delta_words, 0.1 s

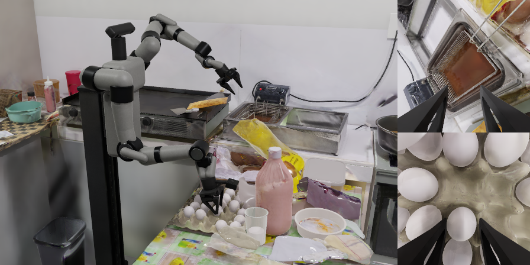R 71 845 1470, 29 95 -10, -31 -1 -95, 44. L 182 521 2024, 62 78 -5, -75 58 -34, 45. Camera 888, 0 34 94, 100 0 0

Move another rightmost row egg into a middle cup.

R left 1 down 4 away 1 tipaway 0 open 11 L right 0 open 1
